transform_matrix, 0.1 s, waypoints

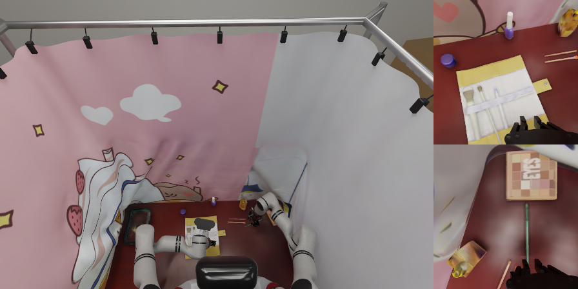R 414 -185 53, 11 4 -99, -93 -35 -12, 15. L 303 67 80, 31 -8 -95, -24 -97 1, 18. Camera -56 33 1316, 64 -2 -77, -3 -100 0
right matrix: 0.357 -0.928 0.112 0.414 -0.934 -0.354 0.044 -0.185 -0.002 -0.120 -0.993 0.053; gripper: 0.015
left matrix: 0.921 -0.237 0.308 0.303 -0.222 -0.971 -0.084 0.067 0.319 0.009 -0.948 0.080; gripper: 0.018

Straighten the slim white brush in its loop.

right matrix: 0.356 -0.928 0.112 0.414 -0.935 -0.353 0.044 -0.184 -0.002 -0.120 -0.993 0.053
left matrix: 0.912 0.093 0.401 0.363 0.086 -0.996 0.035 0.135 0.402 0.002 -0.916 0.061
